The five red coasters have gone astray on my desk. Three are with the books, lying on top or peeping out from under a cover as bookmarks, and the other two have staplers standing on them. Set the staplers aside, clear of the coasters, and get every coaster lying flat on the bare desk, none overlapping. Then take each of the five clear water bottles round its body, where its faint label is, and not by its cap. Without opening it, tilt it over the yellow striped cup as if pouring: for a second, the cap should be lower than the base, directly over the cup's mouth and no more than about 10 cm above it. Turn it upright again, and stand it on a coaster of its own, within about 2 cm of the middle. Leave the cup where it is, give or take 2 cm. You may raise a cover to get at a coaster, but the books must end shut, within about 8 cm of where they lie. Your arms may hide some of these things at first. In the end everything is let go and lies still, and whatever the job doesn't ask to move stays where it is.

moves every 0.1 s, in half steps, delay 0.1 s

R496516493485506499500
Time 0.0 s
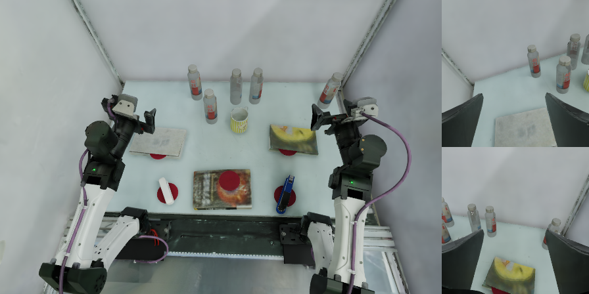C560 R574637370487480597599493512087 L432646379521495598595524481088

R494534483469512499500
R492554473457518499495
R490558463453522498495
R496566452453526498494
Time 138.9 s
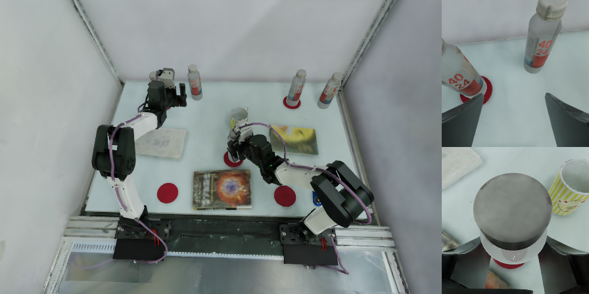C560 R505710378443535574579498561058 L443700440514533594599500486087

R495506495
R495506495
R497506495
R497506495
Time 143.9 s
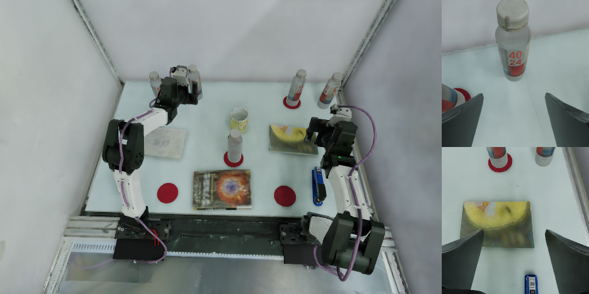C560 R588694384510541591599506486087 L456702445521533592597500478087

R579444524513522483500
R575444523513522483500
R566444520513518483500
R561444517513518483500
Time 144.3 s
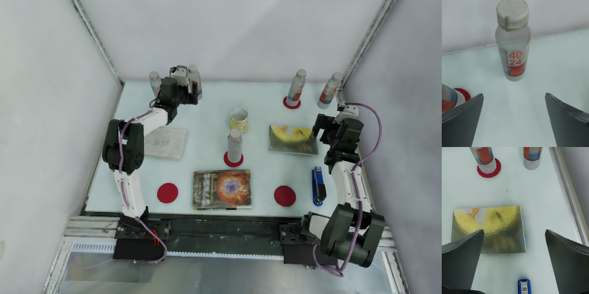C560 R594693386515541590598506481087 L456702445521533592597500478087

R558446514511516483500
R558446514511516483500
R556446514511516483500
R558448514511516483500
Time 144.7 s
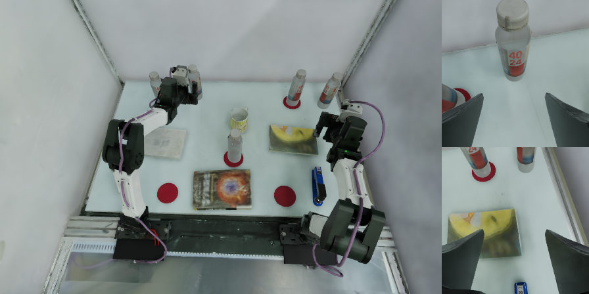C560 R598692387518540590597506478087 L456702445521533592597500478087

R552450511511516483500
R547450510511514483500
R541450508511512483500
R539450508511512483500
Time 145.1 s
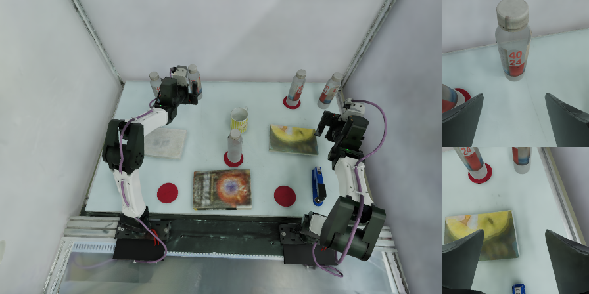C560 R599692388519540590597506477087 L456702445521533592597500478087

R541450508511512483500
R541450508511512483500
R536454506509512484500
R525470503506510489500
R514488499503506493500
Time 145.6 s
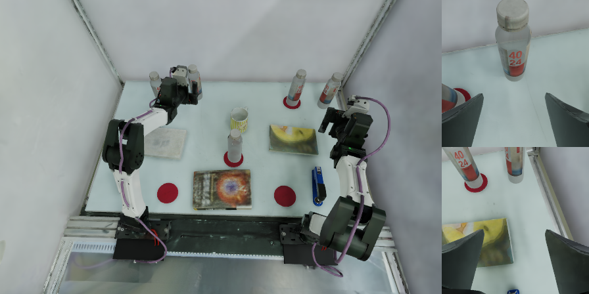C560 R603686389525535590596501473087 L456702445521533592597500478087

R505500497
hold
R497502497
R497502497
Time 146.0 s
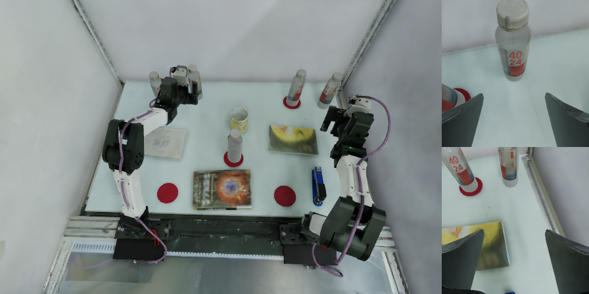C560 R604686389527534590596499472087 L456702445521533592597500478087

R497502497
R495504497
R498504498
R497504497
R498504498
R496504499
R496504499
R496504499
R496504499 L506512527
R498506498 L513524552
R498506498 L516534564
R498506498 L517554568
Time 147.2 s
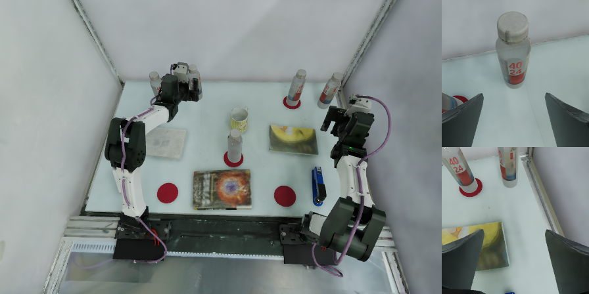C560 R604686389527534590596499472087 L457701452521530593597500478087

R498504498 L515558560492500502500
L513546552494500501500
L511538543492500502500
L507536533490500502500
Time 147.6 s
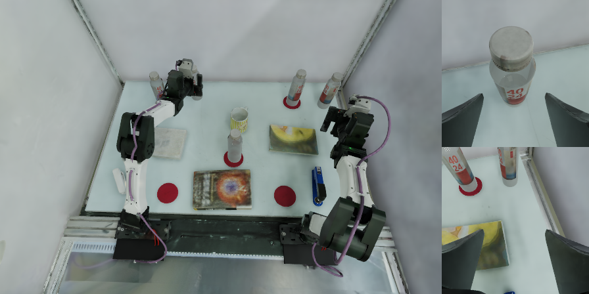C560 R604686389527534590596499472087 L460705462521529593597500478087

L506534529491500504500
L504536518491500504500
L504540509488500503500
L502540508488500503500
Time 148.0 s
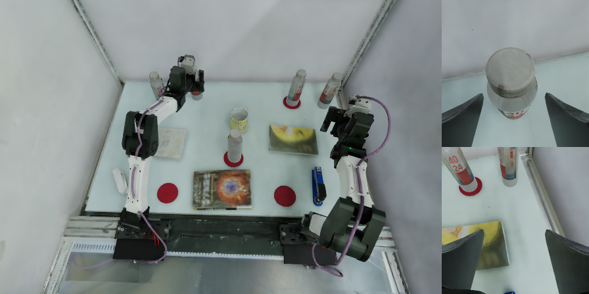C560 R604686389527534590596500472087 L461705467521528594597500478087

L503538512488500503500
L503536512490500502500
L503538512490500502500
L502540510488500503500
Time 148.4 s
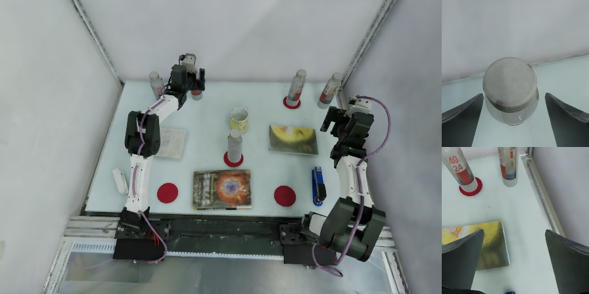C560 R604686389527534590596500472087 L462705469521528594597500478087

L501538506488500503500
L500536500488500503500
L499536494489500505500
L498534492491500504500
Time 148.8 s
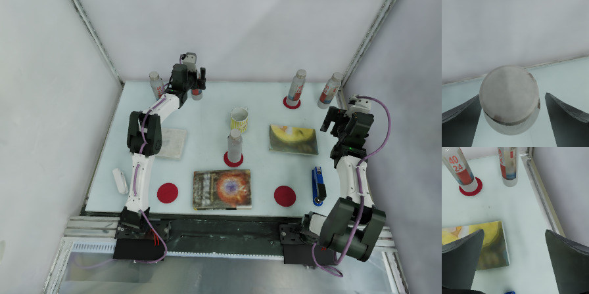C560 R604686389527534590596500472087 L462706471521529593597500478087

L499532494490500502500
L497532495490500502500
L497530495492500502500
L499524496494500501500
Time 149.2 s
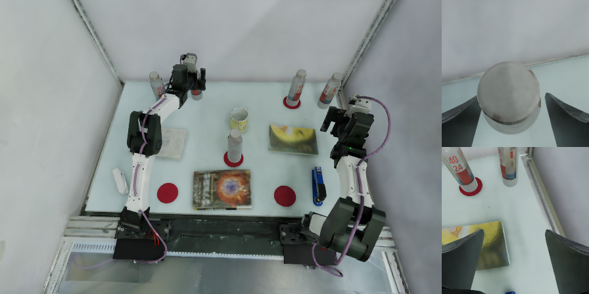C560 R604686389527534590596500472087 L462708471521531593597500478087

L500512498
L500504498
hold
hold
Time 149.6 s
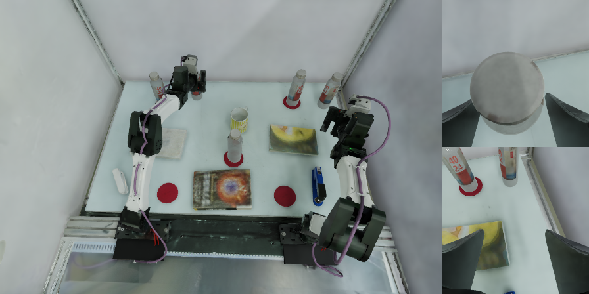C560 R604686389527534590596500472087 L462710470521533592597500477087

L500500498500500500460
L500500498500500500460
L500500498500500500460
L500500498500500500473
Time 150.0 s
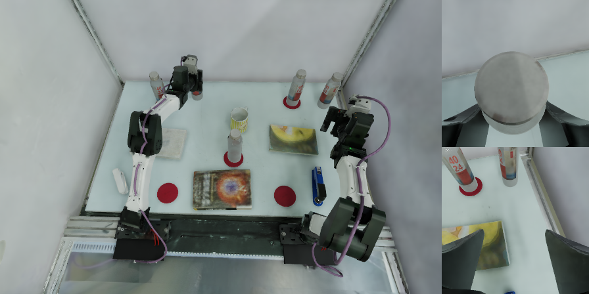C560 R604686389527534590596500472087 L462710470521533592597500477058

L500500498500500500473
L500500498500500500473
L500462498
L500422498
L514400487505506511490
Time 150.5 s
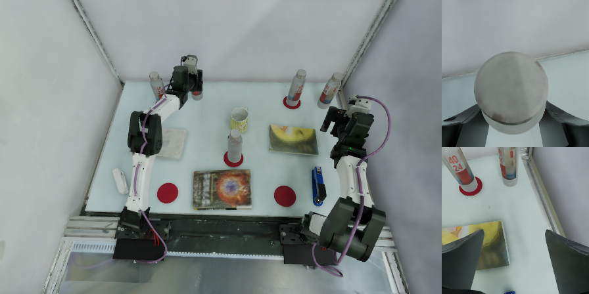C560 R604686389527534590596500472087 L462710470521533592597500477058

L527378476511512522490
L548374465523520532490
L566366453529526539490
L559370463531522530490
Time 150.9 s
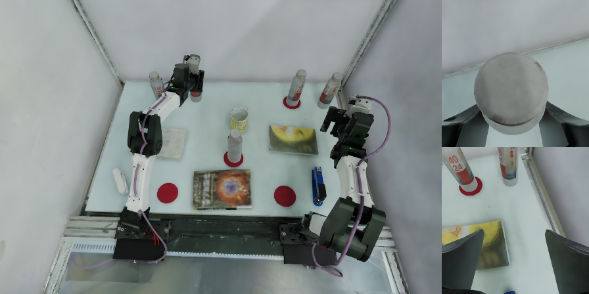C560 R604686389527534590596500472087 L465709465523541588595511470058

L563372462535520529490
L562376464537518529490
L547384469536514525490
L559378469540516526490
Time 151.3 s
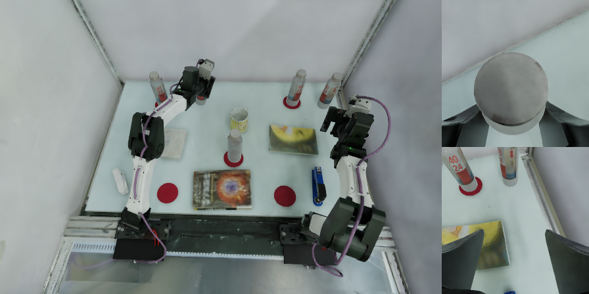C560 R604686389527534590596500472087 L475709457529543586587525458058

L568370467544518525490
L549368479543512517490
L544366484542510513490
L548364484542512515490
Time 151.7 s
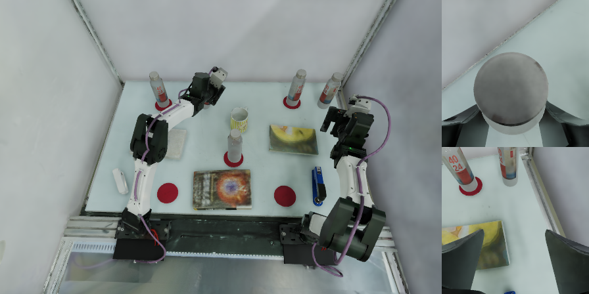C560 R604686389527534590596500472087 L485709451533543584578537450058

L554370474546514523490
L548374475543514519490
L559374469544518523490
L558372473546520523490
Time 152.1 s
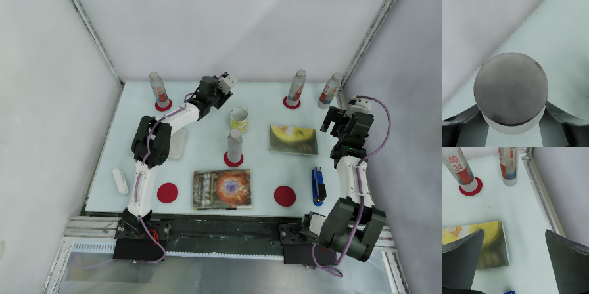C560 R604686389527534590596500472087 L492708445536542583568550446058

L537372484545514517490
L534372486545514517490
L530372489544514515490
L528372490542512513490
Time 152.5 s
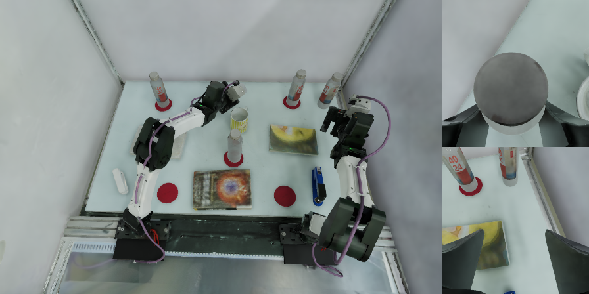C560 R604686389527534590596500472087 L498708441539542582554562443058

L527374492541510510490
L525374493538510506490
L521376495538508504490
L518378496538508504490
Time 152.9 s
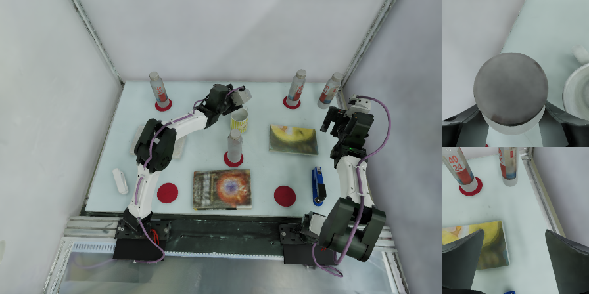C560 R604686389527534590596500472087 L501707439541541581545568443058

L520378496538508504490
L521378493538510504490
L521376493537508502490
L518376498545514521490
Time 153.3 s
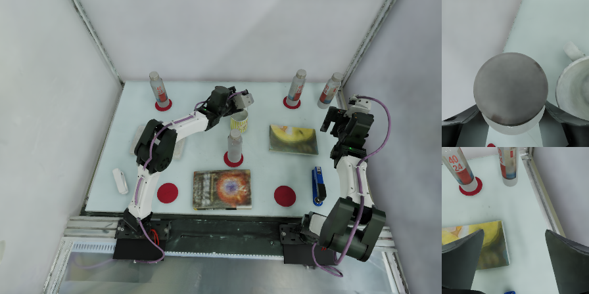C560 R604686389527534590596500472087 L502707437543541581537573443058

L513376503556522541490
L510378506566526559490
L508382507570530569490
L508380507573530572490
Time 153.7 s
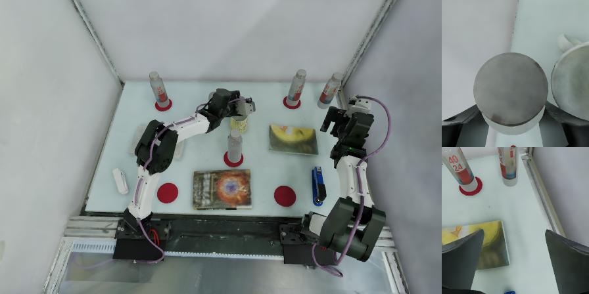C560 R604686389527534590596500472087 L503707436544541580507587451058

L508378507575532574490
L510376508576532576490
L510376506576532576490
L510374508564524551490
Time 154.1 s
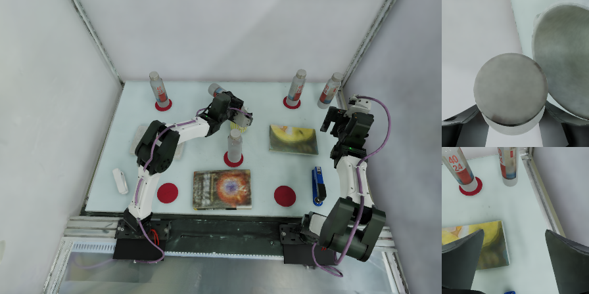C560 R604686389527534590596500472087 L503706436545541579465590473058

L507382505550514530490
L507382505539506510490
L506380507534502499490
L506382507531500493490
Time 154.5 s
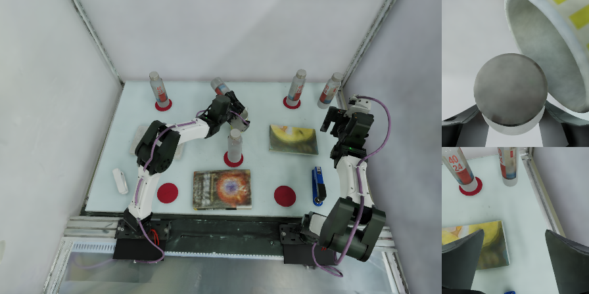C560 R604686389527534590596500472087 L504706436545542579449585484058

L505384505529500492490
L503392505527498490490
L505408503522498489490
L505440503514500491490
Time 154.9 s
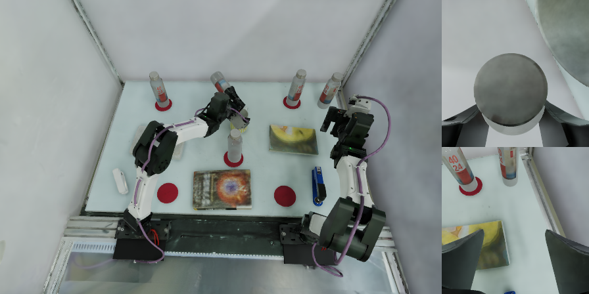C560 R604686389527534590596500472087 L504694437545532583451587493058

L507478503505500495490
L505508503
L505518503
L503520503
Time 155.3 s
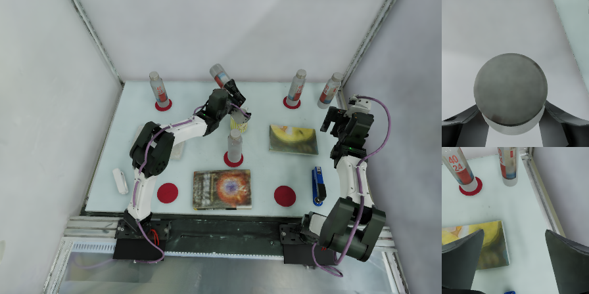C560 R604686389527534590596500472087 L504688437546527585453588497058

L502522502
L502526502495500503490
L502528500493500504490
L502528500495500503490
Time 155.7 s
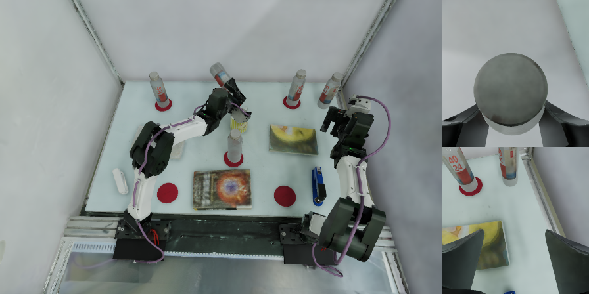C560 R604686389527534590596500472087 L504688438546526585454589498058

L502526500495500503490
L502522502
L500520502
L500514500
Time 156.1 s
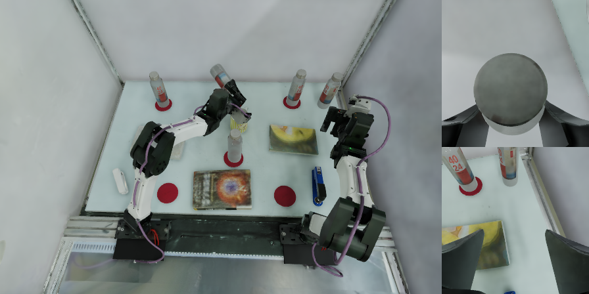C560 R604686389527534590596500472087 L504690438546528584452588496058

L498504500
L498496500
L498494500
L500494500
L500494500
L498494500
L500494500
L500496500
L500496500
L498496500
L500496500485490467490
L500494500467480433490
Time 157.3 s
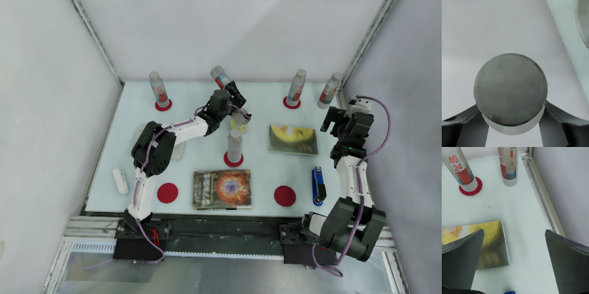C560 R604686389527534590596500472087 L504692438546530584452588495058

L500494500451472406490
L500494500444468392490
L499502496438466385490
L499510494433466381490
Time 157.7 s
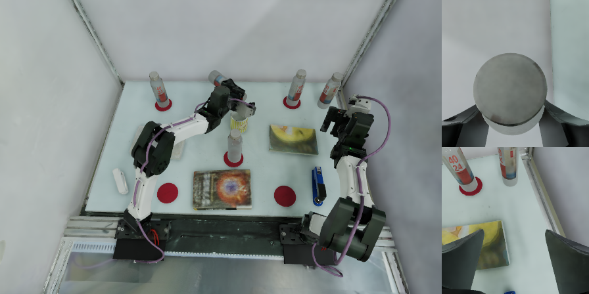C560 R604686389527534590596500472087 L505690438546527585499596471058

L516478470440482403490
L534438450448498423490
L552408421459512441490
L566378400464522446490
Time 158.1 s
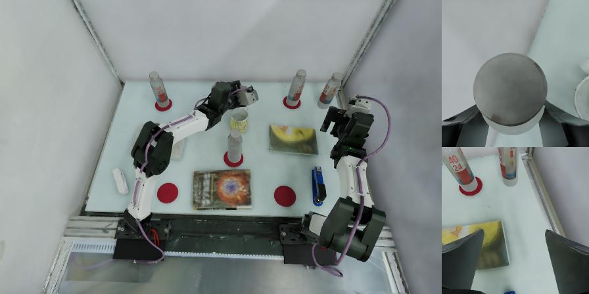C560 R604686389527534590596500472087 L507691435548531582537577449058

L555386412479520460490
L553404415482520465490
L544436419480518474490
L541460417475516477490
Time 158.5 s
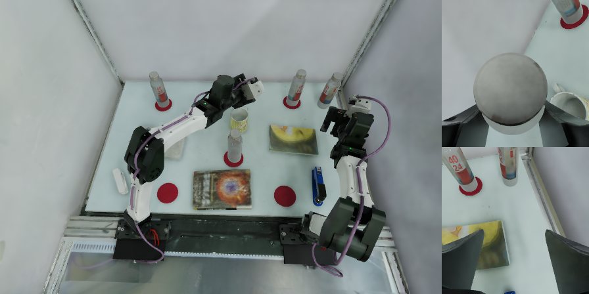C560 R604686389527534590596500472087 L516677424559527576545566440058

L546472408475518479490
L550466401476518476490
L551460397478518476490
L547474396479516478490
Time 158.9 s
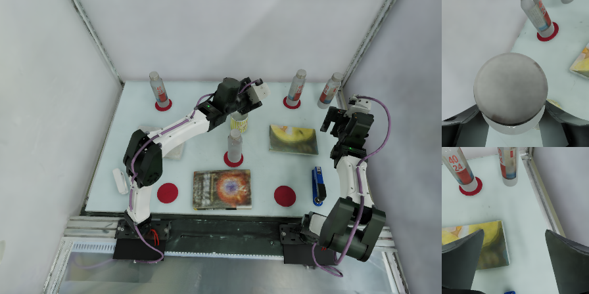C560 R604686389527534590596500472087 L526674412567529568547554430058

L541492397477514480490
L539510399476512485490
L525510429483510487490
L526504433485508487490
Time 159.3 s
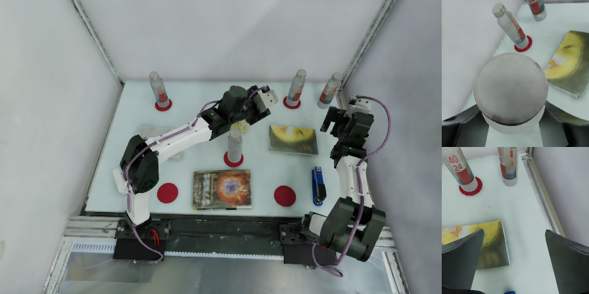C560 R604686389527534590596500472087 L534676398573531560545544422058

L524500431487508486490
L530496420486508483490
L526486433490508484490
L528484430490506484490
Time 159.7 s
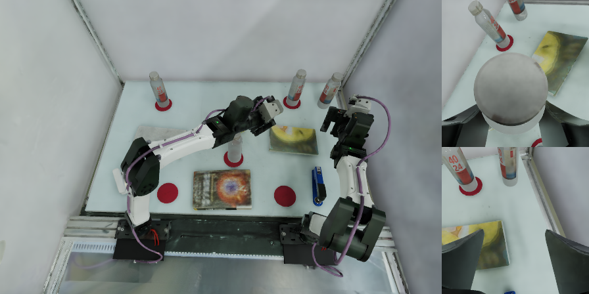C560 R604686389527534590596500472087 L538680390576534556544537418058

L526486433490504482490
L529494424488504482490
L519492438491504486490
L523492436489506486490
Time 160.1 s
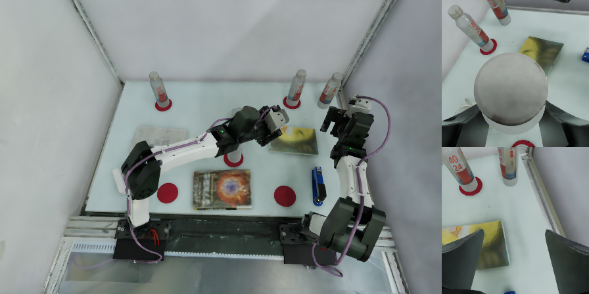C560 R604686389527534590596500472087 L544682379579534551542531415058

L521492436488504484490
L525498427486504485490
L518496441489504486490
L520496434489506486490
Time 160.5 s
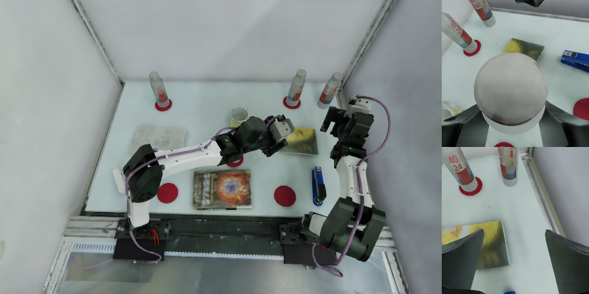C560 R604686389527534590596500472087 L550686368582534546540523411058

L521496436487504486490
L523504425485506487490
L518500441489504488490
L519506435487506488490
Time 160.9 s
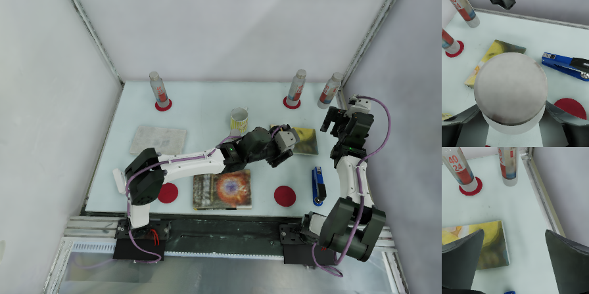C560 R604686389527534590596500472087 L553687360584534542538517409058

L517512437485506489490
L519520428483506489490
L514516444488504490490
L517524439486506493490
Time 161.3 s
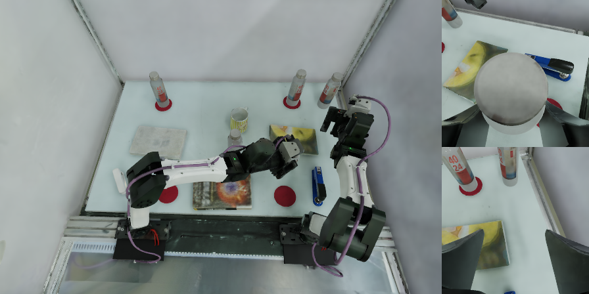C560 R604686389527534590596500472087 L558690348588533535534510406058

L520532440486508493490
L523544436485510495490
L517546447487508499490
L515564458490510500490
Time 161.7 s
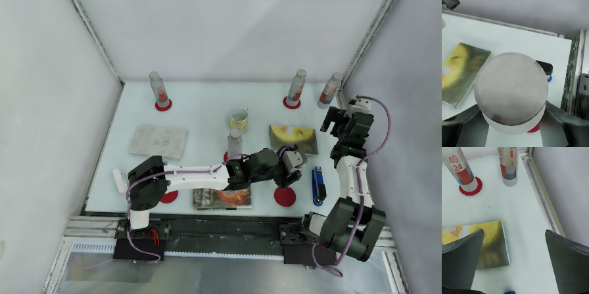C560 R604686389527534590596500472087 L561691340590531531531505405058

L508574472490508502490
L506578480493508504490
L506574480493510504490
L506562480494508501490
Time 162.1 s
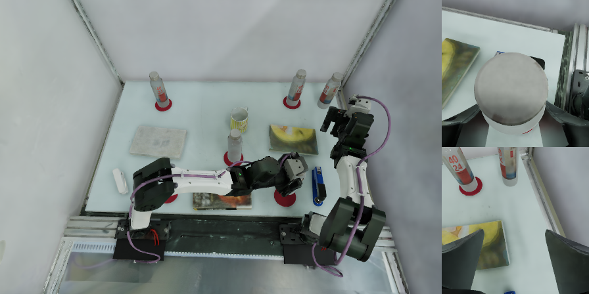C560 R604686389527534590596500472087 L563699337590533528529503404058

L502550483496508499490
L501544485496506499490
L499542488496506501490
L499544488496506501490
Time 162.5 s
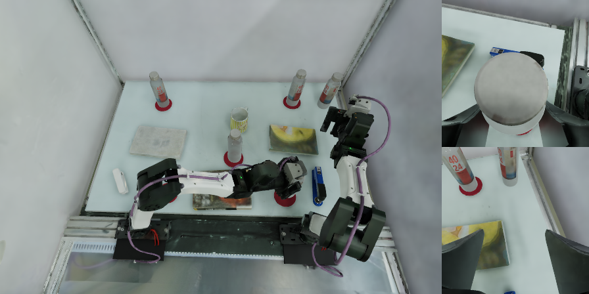C560 R604686389527534590596500472087 L563702336591532527528502404058

L497548488497504503490
L497550488495504503490
L495544489495504503490
L495536489497504503490
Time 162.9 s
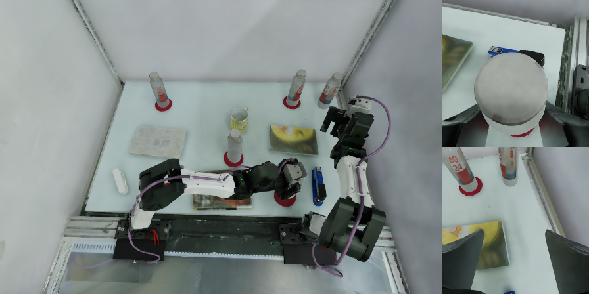C560 R604686389527534590596500472087 L564705336591531527527502404058

L495530489497504503490
L495528489497504503490
L495528489497504503490
L495528489497504503490
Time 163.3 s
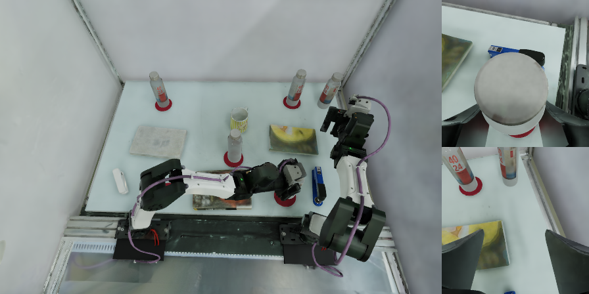C560 R604686389527534590596500472087 L564705336591531527527502404058

L496528491497504505490
L496522493497504503490
L499510496
hold
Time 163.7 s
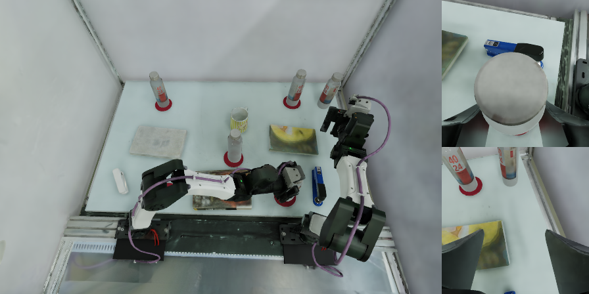C560 R604686389527534590596500472087 L563709335591533525526501403058

hold
hold
hold
hold
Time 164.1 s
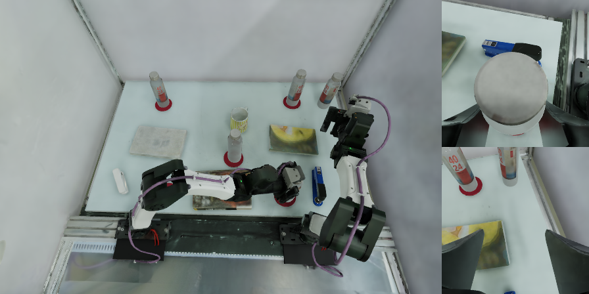C560 R604686389527534590596500472087 L563709334591533524525500403058

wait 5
L498500502500498500531
L498498502500498500531
L498500500500498500528
L494508501
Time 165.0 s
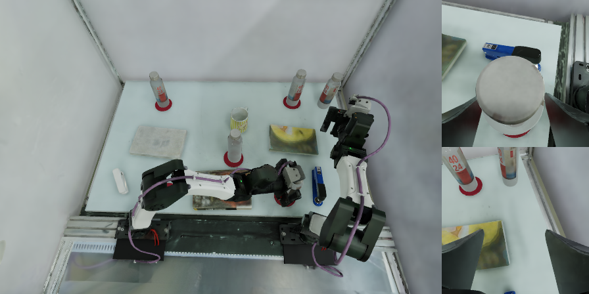C560 R604686389527534590596500472087 L564708334592530524525500403087

L494512499499500506500
L494512499499500506500
L494512499499500506500
L466500493499500506500
L440488487499500506500
L442482486
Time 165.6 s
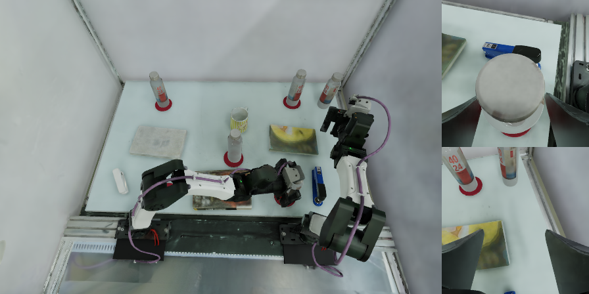C560 R604686389527534590596500472087 L560711333591534524525500403087

L446442489
L454416494501498496500
L443420494500496500500
R504512528500502500500 L429434505498490502500
